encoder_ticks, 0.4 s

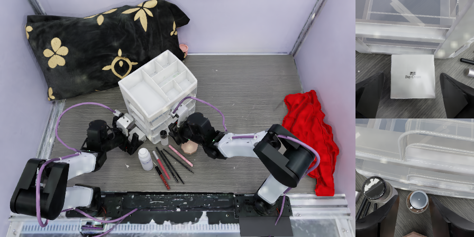R joints 48 94 38 29 0 -1, 285 14 75, 59 67 -45, 75 -66 0, 43. L joints -10 74 13 29 31 17, 273 175 46, 63 -64 -45, -71 -71 1, 77. Camera -174 -10 966, 49 1 -87, -1 -100 -1
2591,3115,2481,2375,2045,2040,43,1933,2885,2195,2376,2397,2243,77

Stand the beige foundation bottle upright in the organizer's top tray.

2590,3114,2483,2381,2053,2042,0,1924,2883,2194,2389,2383,2237,77
